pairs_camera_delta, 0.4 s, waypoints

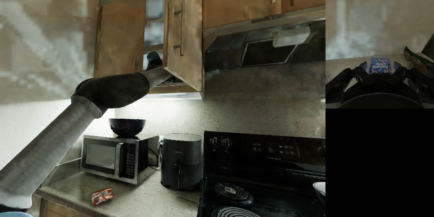R 53 -191 1049, 41 48 78, 89 -1 -46, 85. Camera 420, 4 -100 7

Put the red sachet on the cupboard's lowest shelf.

position x=-67 y=-25 z=-129 rotation rx=-0.1 ry=+0.0 rz=+0.0 grip=-1
